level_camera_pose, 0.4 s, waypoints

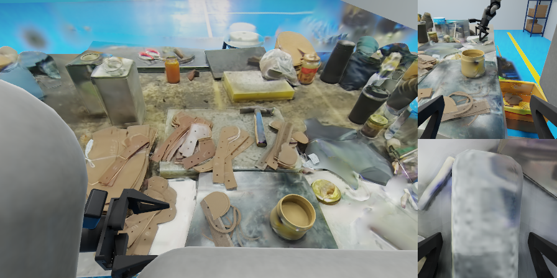R 670 521 267, -17 91 37, 91 0 41, 90. L -81 376 145, 99 8 8, 8 0 -100, 89. Base. Camera 542, 1 71 71, 100 -1 0
R668630317483591537591500541090 L480594286599508508508500400089 B500500500

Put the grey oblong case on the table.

R668631317484591538591499541025 L480594286599508508508500400090
